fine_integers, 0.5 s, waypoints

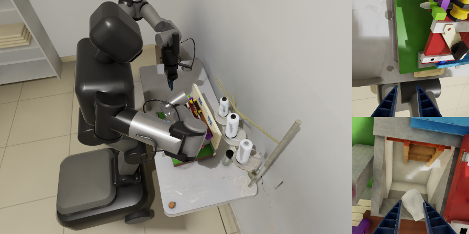R 346 -96 141, 37 2 -93, -22 97 -6, 29. L 278 151 228, -2 -24 -97, 6 -97 24, 25. Camera 115 -677 1085, 14 58 -80, 97 -23 0
34635,-9572,14111,-3246,27403,-302,2893,27830,15099,22805,28943,868,-409,2502

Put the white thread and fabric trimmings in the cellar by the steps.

35160,-9517,12549,-3263,27438,-326,0,27834,15109,22807,28952,880,-404,2514
